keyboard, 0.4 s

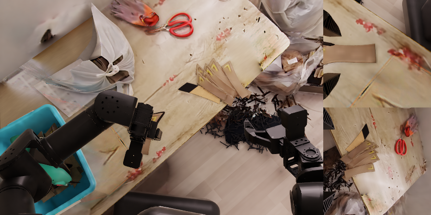R 289 851 173, -22 71 67, 95 1 31, 94. L -56 1023 140, 0 100 0, -97 0 26, 64. Camera 1074, 0 97 22, 100 0 0

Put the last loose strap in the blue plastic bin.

L> d1 f6 s1 x1
